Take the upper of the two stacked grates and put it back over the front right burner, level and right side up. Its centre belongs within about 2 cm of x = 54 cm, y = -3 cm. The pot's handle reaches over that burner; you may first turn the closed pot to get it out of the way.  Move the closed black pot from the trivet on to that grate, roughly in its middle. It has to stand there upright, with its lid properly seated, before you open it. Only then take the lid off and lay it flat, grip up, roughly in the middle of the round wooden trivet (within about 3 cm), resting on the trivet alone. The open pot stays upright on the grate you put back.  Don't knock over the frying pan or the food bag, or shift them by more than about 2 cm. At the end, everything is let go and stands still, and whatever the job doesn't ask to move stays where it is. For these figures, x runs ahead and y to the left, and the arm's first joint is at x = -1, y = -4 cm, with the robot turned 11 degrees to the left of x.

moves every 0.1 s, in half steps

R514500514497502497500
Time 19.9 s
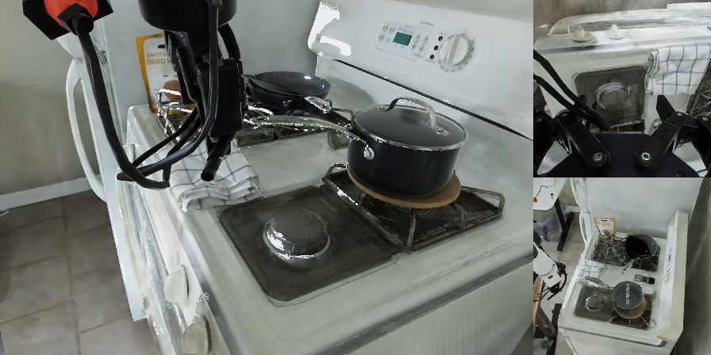C531 R483541335501596526542523413084e375458269

R528502525495506493500
R551502546492510488487
R566504561487514484487
R574506564484514485490
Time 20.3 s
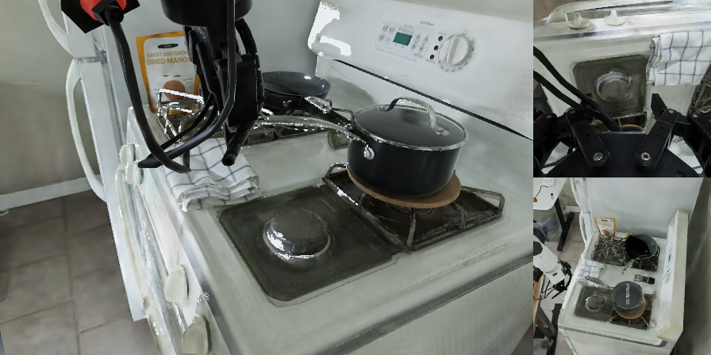C531 R489541341508597524540519410072e378456273

R579506568484514485490
R584506568484514485492
R587506567484516485492
R568504549487512487500
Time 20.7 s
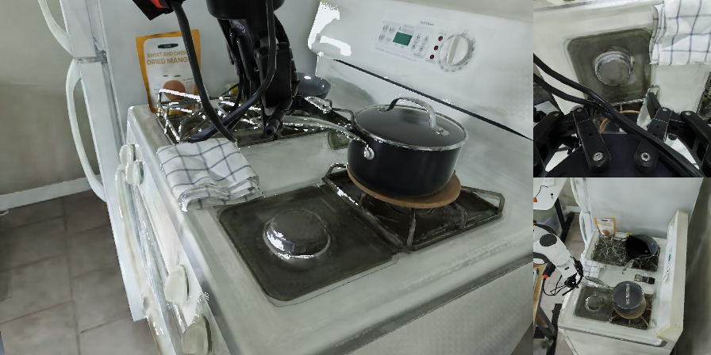C531 R499542351516597516536509407063e387454281

R570506551488512490495
R572506550490510490495
R581506559490510490500
R566506548492508491500
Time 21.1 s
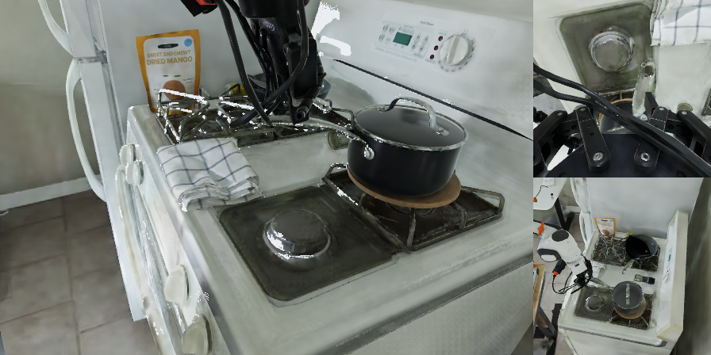C531 R508543358521597511532504405058e396453288

R563510546494508495500
R559510542495506496500
R557508538497506495500
R552506537497504495500
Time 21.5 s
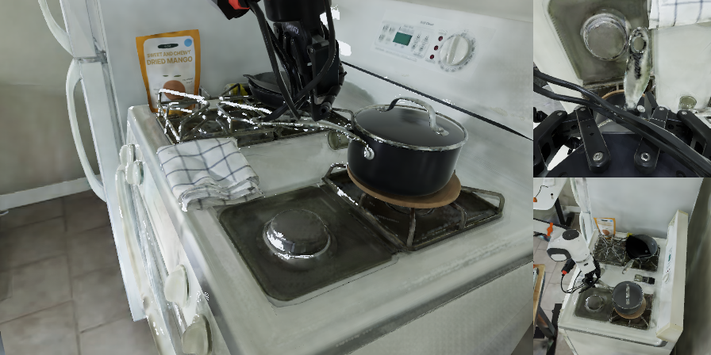C531 R515545364523597509530502405058e403454294

R545506531497504495500
R536504526
R529502521
R525500517
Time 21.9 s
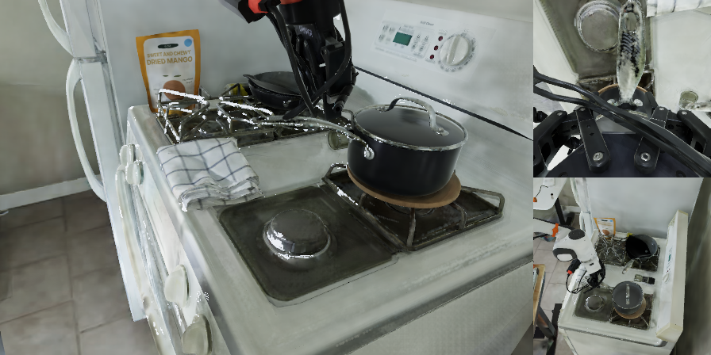C531 R519546368524597508530501405058e408454297

R524500514
R524500514
R523502516
R520502513
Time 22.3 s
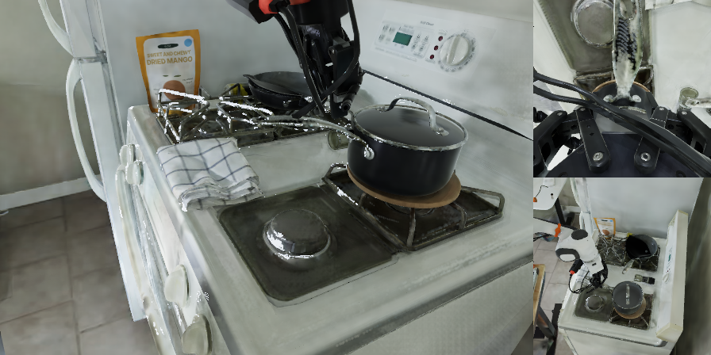C531 R521546370524597508530501405058e410455299

R515502510
R511500506
R507498503
R506498502
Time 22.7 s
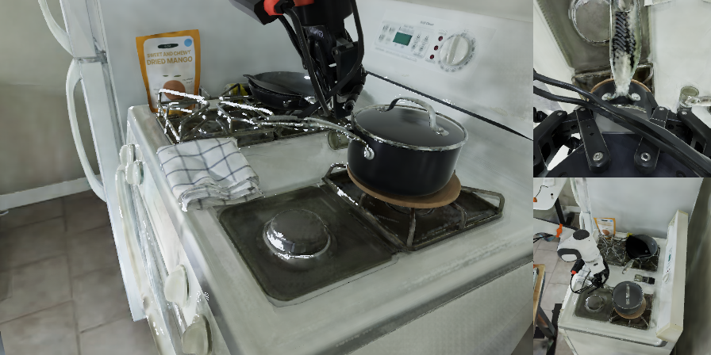C531 R522547371524597508529500404058e411455300

R504498501
hold
hold
hold
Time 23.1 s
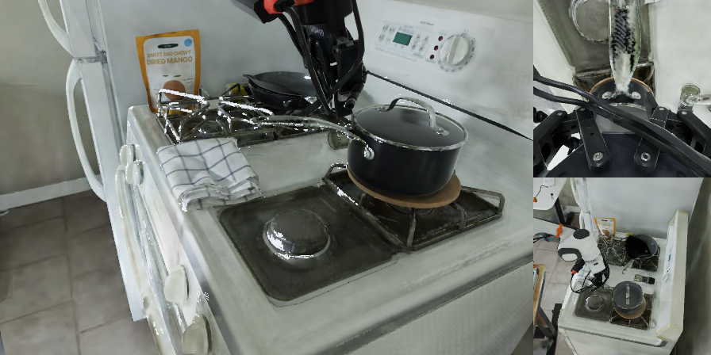C531 R523546371525597507529500404058e412455300

hold
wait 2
R504516501
R509532502
R513560503
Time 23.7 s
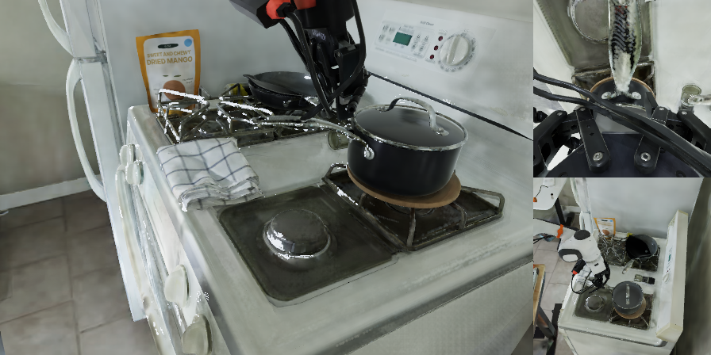C531 R524548371525596507529500404058e413456301

R519582502
R513574500
R511568499
R508558499500498500500
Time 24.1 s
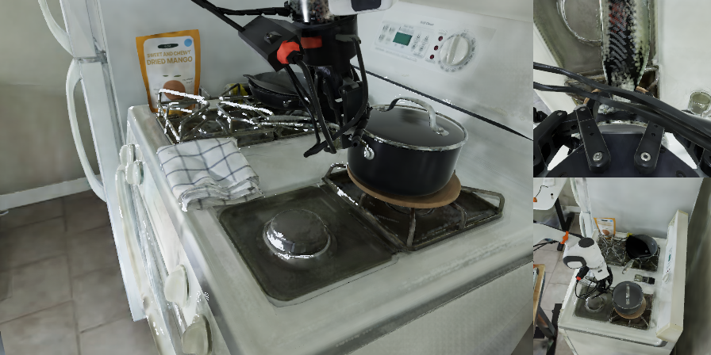C531 R527559372525597507529500404058e418458304

R507548498
R505544497
R502530494
R501516493
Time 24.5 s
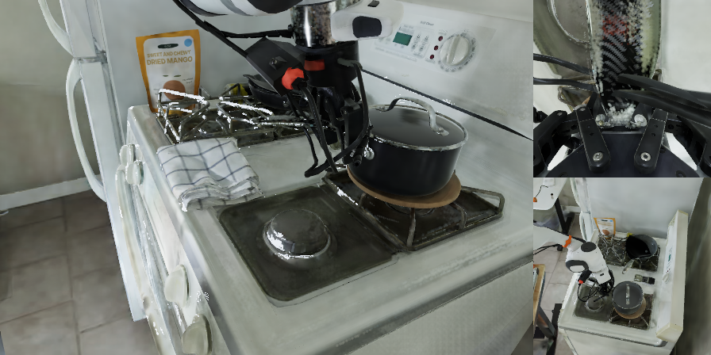C531 R528565373525597508529500404058e421459306

R498506493500500500460
R496500492500500500460
R496498492500500500460
R496498492500500500460
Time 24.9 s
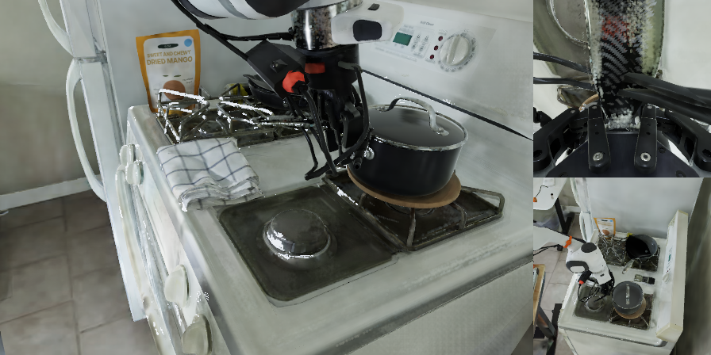C531 R528566373525597508529500404033e422459306

R496498492500500500463
R495498493500498500472
R493498497500498500478
R493498497500498500478
R493498497500498500478
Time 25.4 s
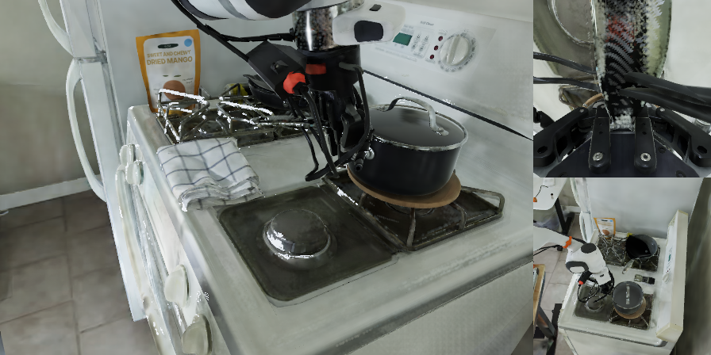C531 R529566372525597507529500404022e422459306

R493498497
R494498498
R494498498
R496498499
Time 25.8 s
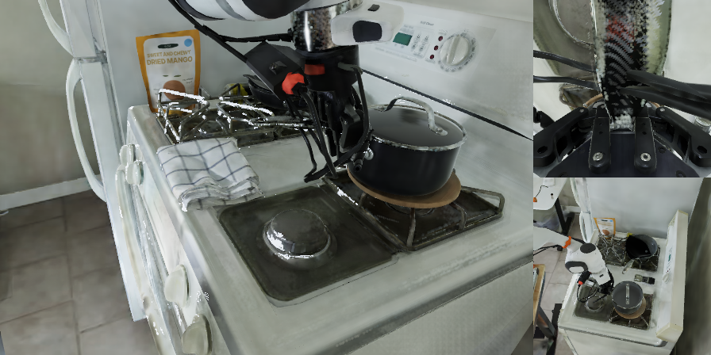C531 R528566372525597508530500404022e421459306

R497484500
R499468502501500498490
R499456502
R502444504502500494490
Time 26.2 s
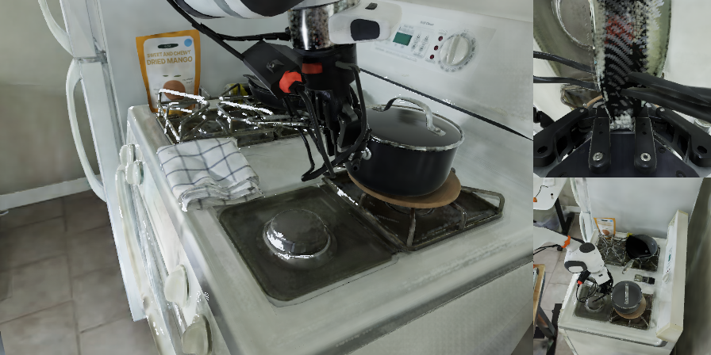C531 R527565371525597507530499405022e420459305

R503446505502500494490
R509452508502500494490
R514456508503500493490
R520456511503502493490
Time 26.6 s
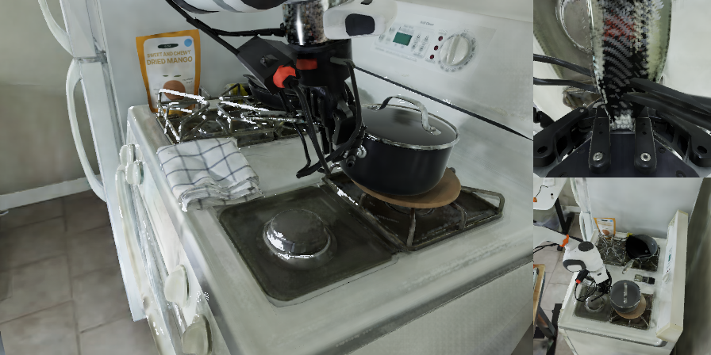C531 R525565371524597507530499405022e419458304

R521456512503502493490
R522456510503502493490
R521458512503502493490
R518468509
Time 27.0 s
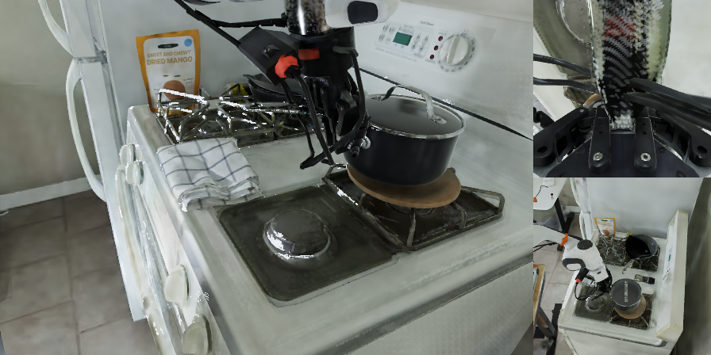C531 R527560372526596508530500405022e418457304

R512484507
R506498502
R503506500
R502510501
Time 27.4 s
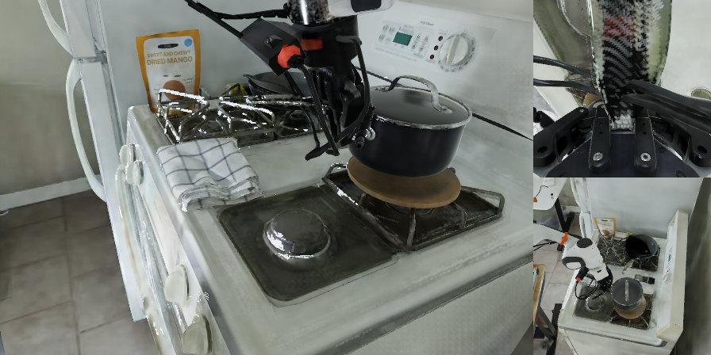C531 R527558372528596508530500404022e417457303

R502508501
R503508503
R503506503
R503502503
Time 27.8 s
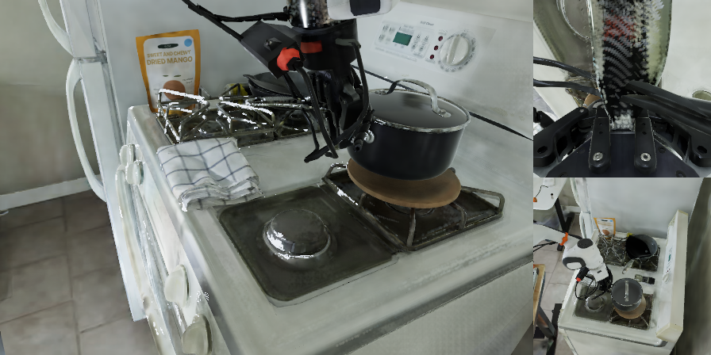C531 R527559372527596508529499404022e418457304

R505500504
R503498503
R503498503
hold
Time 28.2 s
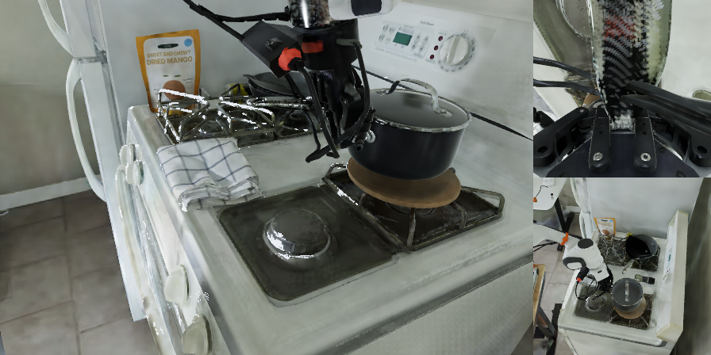C531 R528559372527596508529500404022e418458304

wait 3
R503500497502494501490
R506500492500488500490
R511498483502478501490
R517498475502470501490
R523498468503460503490
